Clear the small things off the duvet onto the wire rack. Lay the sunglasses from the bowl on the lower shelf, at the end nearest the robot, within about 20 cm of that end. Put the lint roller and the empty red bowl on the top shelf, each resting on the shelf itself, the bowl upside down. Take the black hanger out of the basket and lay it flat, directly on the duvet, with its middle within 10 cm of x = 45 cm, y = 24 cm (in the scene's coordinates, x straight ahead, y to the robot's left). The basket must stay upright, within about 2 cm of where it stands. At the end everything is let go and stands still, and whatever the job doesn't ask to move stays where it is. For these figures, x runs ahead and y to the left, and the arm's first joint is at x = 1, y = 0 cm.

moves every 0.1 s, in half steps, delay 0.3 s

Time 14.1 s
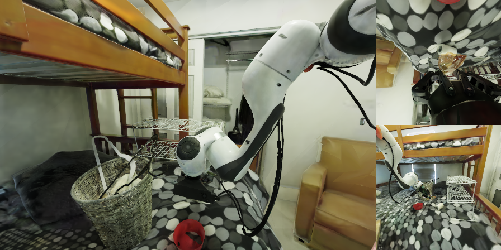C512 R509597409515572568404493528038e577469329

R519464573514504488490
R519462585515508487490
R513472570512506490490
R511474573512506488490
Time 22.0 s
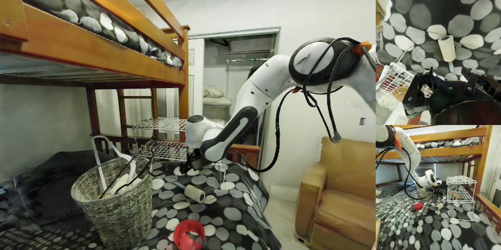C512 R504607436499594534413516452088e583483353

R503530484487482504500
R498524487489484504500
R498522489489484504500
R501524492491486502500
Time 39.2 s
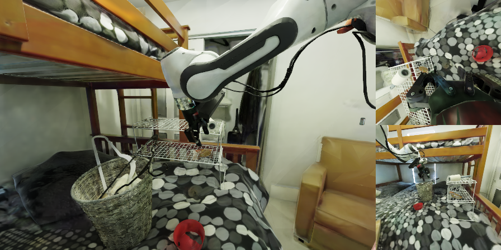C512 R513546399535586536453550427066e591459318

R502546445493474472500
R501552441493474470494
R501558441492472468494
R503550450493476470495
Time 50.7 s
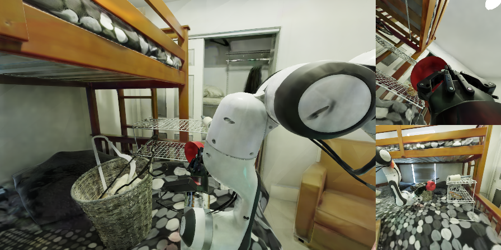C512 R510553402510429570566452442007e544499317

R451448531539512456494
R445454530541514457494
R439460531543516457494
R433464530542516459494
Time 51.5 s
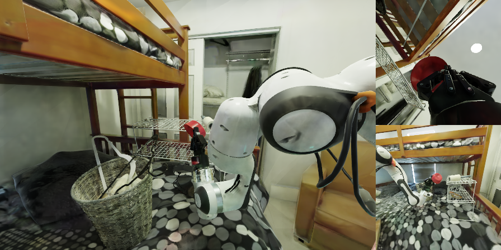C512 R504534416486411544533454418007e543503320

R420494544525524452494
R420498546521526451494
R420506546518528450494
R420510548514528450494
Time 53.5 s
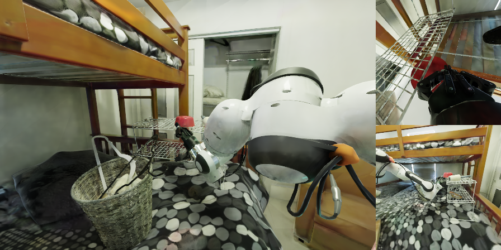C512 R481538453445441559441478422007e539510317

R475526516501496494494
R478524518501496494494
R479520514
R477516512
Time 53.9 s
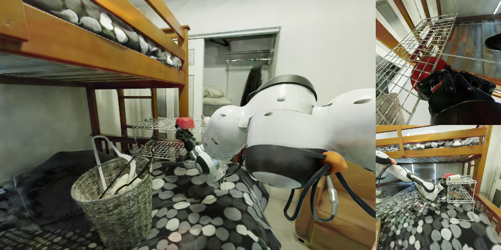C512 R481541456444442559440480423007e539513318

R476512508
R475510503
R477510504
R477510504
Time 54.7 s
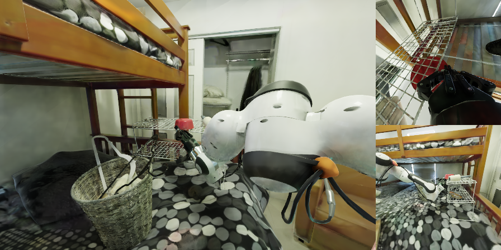C512 R480543457443442558440481422007e538516320

hold
hold
hold
hold
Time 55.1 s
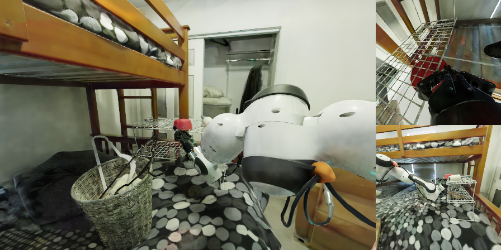C512 R478544458441443557441482421007e538518320

R500500498500500502514
R500500498500500502511
R500500498500500502511
hold
hold
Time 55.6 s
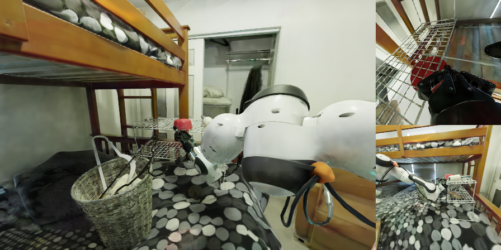C512 R478544458441443557441481421011e538518320

hold
hold
hold
hold
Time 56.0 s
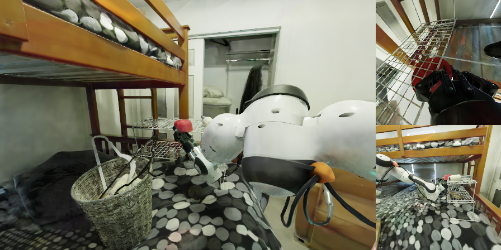C512 R478544458441443557441481421018e538518320

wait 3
R500514498
R499532496
R497548493
R496556491
R496548477491508502492
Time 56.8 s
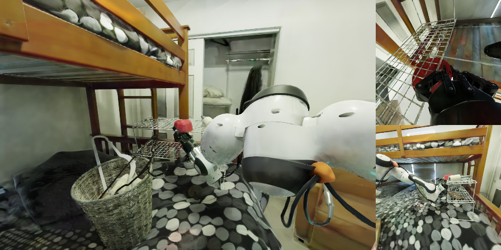C512 R478545458442443558441480421018e538518320

R499536461479514504492
R501516451468518508485
R509500443457522510492
R519476453451526511493
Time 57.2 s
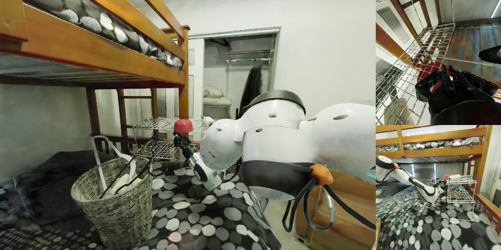C512 R478552456444443560441476423013e538519320

R529464467449528513500
R536454480447528512500
R541454489445528512500
R542456492445528512500
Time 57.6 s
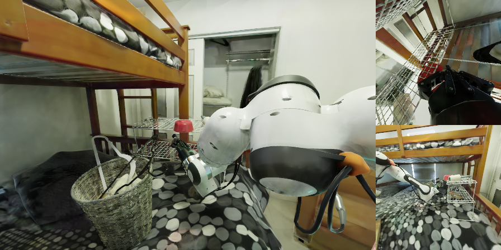C512 R477553450453451574438459433001e538511313

R542456492445526512500
R541470508458520506500
R539484522471512503500
R534500523482508499500
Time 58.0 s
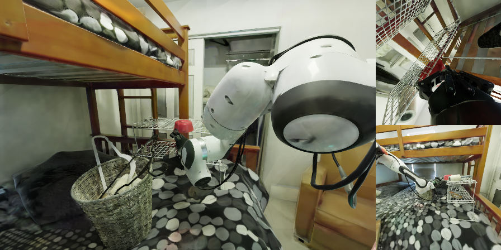C512 R480545451467468589435439454001e545494310

R533512531489506496500
R523516531493504495500
R515512529495502493500
R508510524495500493500
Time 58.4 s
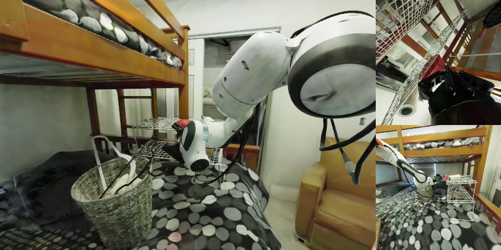C512 R484540454474479594436431467001e552485312

R502510521497498493500
R500512520497498493500e491514506
R498512520497496493500
R498512522497496493500
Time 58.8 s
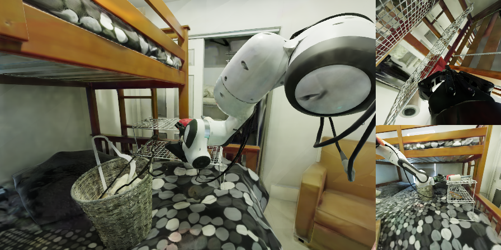C512 R487540457476481595435430469001e552485314

R499512524499496494500
R499510524499496494500
R499512518499496494500
R495512513499496494500
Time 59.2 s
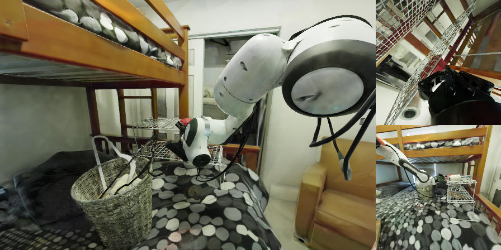C512 R488540459476482595435430470001e552485315

R493512507499496494500
R493512505499494494500
R493512505499496494500
R495512505499496494500
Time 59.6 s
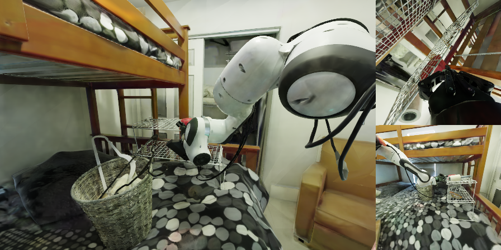C512 R488540461477481595435430470001e552486316

R495508505
R495506503
hold
hold
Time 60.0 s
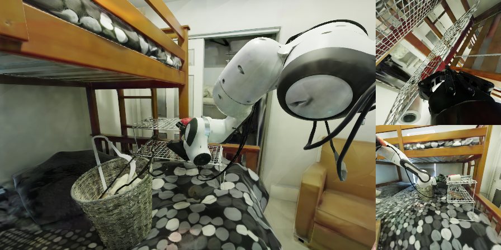C512 R488541462476482595434431470001e551486316

hold
R501498496
R501498496
R501498496
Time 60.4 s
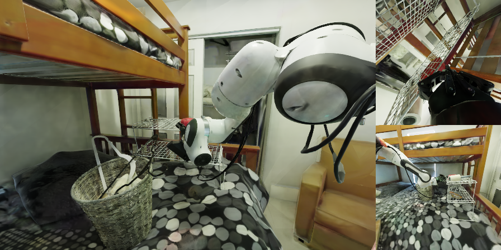C512 R488542463474482595433432469001e551488316

R501498496
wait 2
R504500499
R504500499
R500492469497500504500
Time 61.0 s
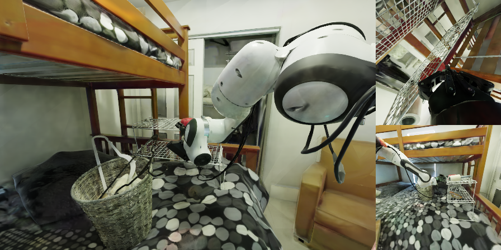C512 R487542462474482595433432469001e551487316

R495482442495500507500
R492474415492502511500
R495468418484506521500
R501466431478510532500
R506468448473514538500
R507472463468514541500
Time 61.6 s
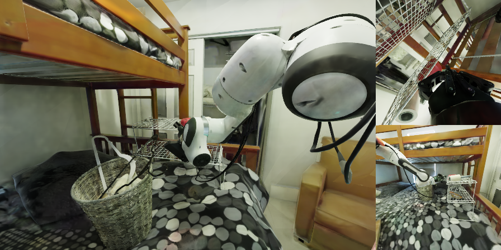C512 R484540456473483595436429469001e552485313

R505478464466514540500
R499482461466514542500
R494486454464514542500
R491490449464512540500
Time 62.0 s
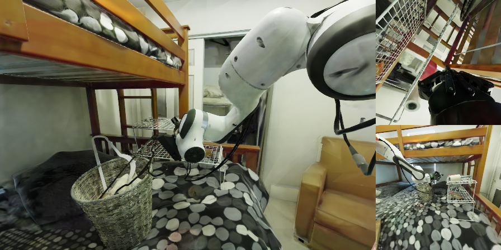C512 R482536448479490597450416480001e557478309

R488494443462512540500
R489498439462512538500
R489504431460514537514
R490508425459514535500
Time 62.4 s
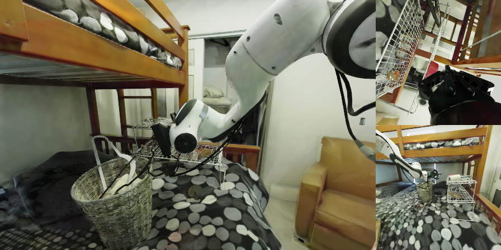C512 R480534442485502599469405497001e562473309

R489514417457512535505
R490518411457512533500
R492522405455512532495
R492526401456512530500
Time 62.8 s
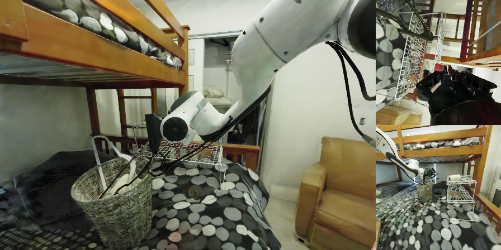C512 R477535433489517598490402516014e567469308

R498520424466508520500
R498522424468508518500
R499526420466510520500
R498526426468508516500
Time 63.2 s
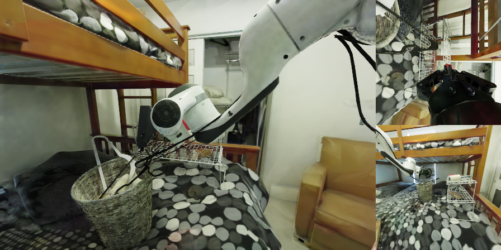C512 R473538421489533594508406534010e571466307

R495528418468508518507
R494530411466508518507
R494532413466508518506
R493532407466508518505
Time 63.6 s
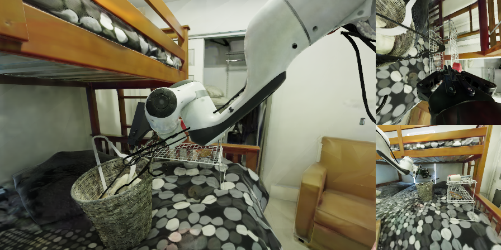C512 R471542411489545589518413546010e574464307

R494534405466508520505
R494538403464510520500
R494540401464510518500
R492540401466510518500
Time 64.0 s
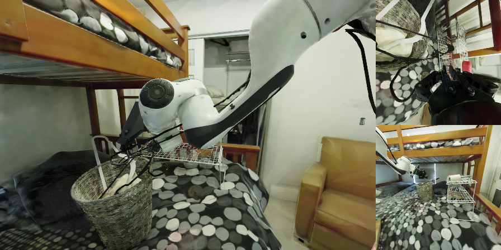C512 R468547399487556582527422557020e577463306

R494538405468508516500
R498528424473506513500
R500524435475506512509
R503518443478506510509
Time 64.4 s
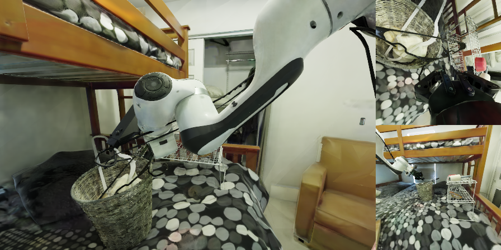C512 R465553386484566573535434567022e578462305

R502516445480506508507
R501514449482506507500
R502512456482504507500
R503510462485504505500
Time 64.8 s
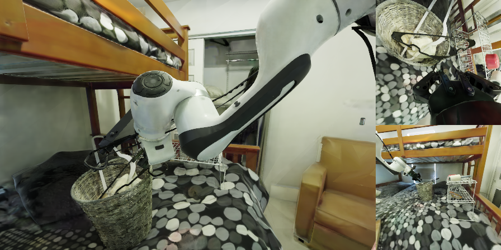C512 R464557377482572567539443572032e579462304

R504508466487504506500
R504508468487504506500
R504508468487504506500
R504508468487504506500
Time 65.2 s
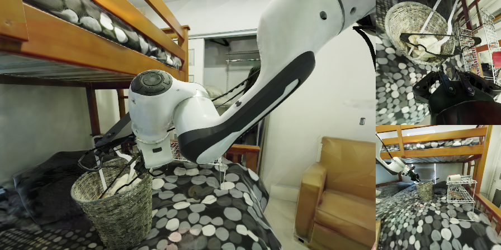C512 R463559373481575564541447574031e579462304

R505504472489504504500
R506500479491504502500
R507498483491502502500
R507498485492502500500
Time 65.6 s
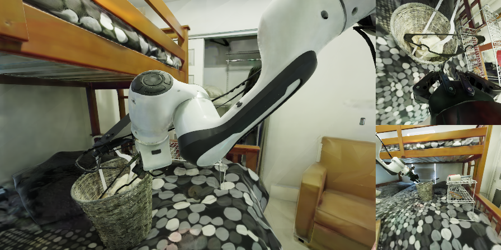C512 R462560370480576562543450576031e579462303

R509498485492502500500
R509498485494502501500
R508498489
R507498493
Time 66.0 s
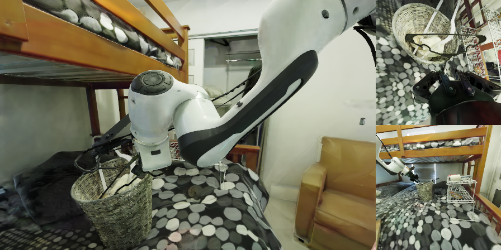C512 R462561369479577561544452576031e579462303

R505498497
hold
hold
R501500504
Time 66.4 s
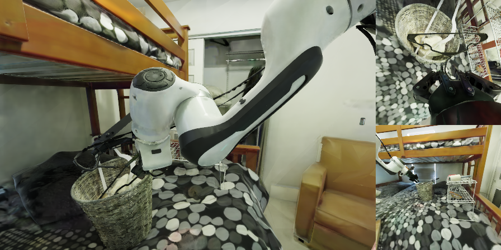C512 R463560367479578559545454577031e580461304

R501500504
R501500504
hold
hold
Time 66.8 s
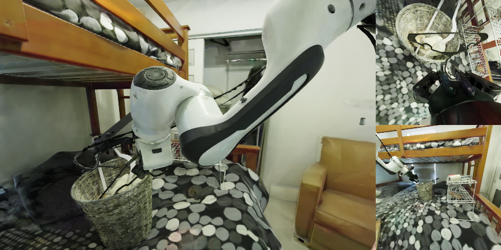C512 R463560367479578559544454577031e581461304

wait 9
R502518509
R509538516
R514556523
R516568525
R510560522
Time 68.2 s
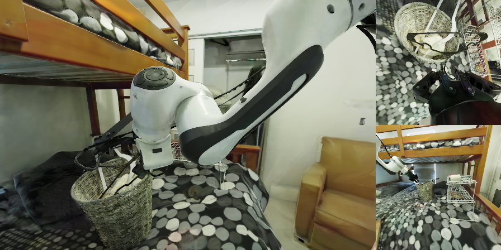C512 R464561368480578559544453577031e580461304

R507546518
R500530510
R497520504
R498514502
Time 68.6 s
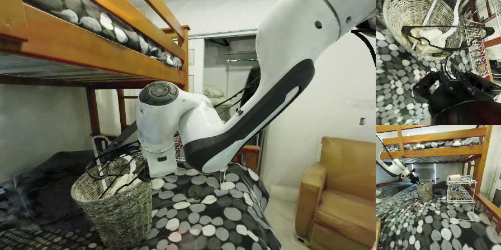C512 R466568371482579559543453577031e578462304

R498512502
R498512502499500506470
R498512502499500506470
R498512502499500506472
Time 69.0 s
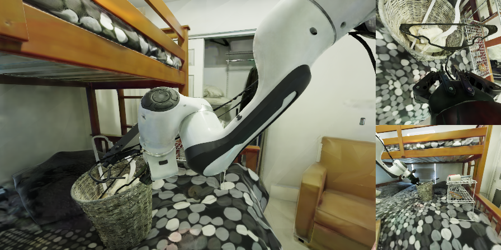C512 R467570372482579559543453577031e577463304

R500510502501498504482
R500506502502500502490
R500504500500500500492
R500504498500500500493
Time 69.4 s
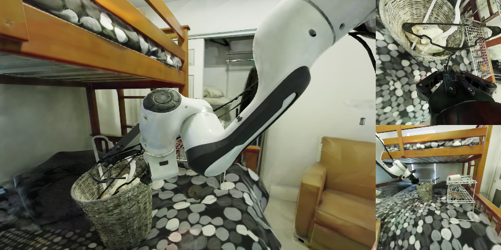C512 R466570372480579559544454577010e577463305

R500504498500500500493
hold
hold
hold
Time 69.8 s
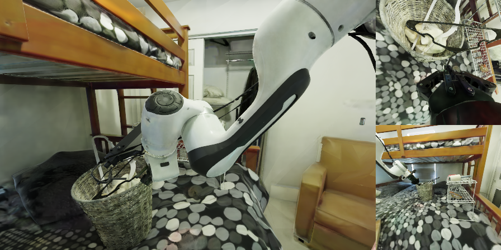C512 R466571372479578559544454577009e577463305

hold
R502480498
R504456499
R517428495493500507493
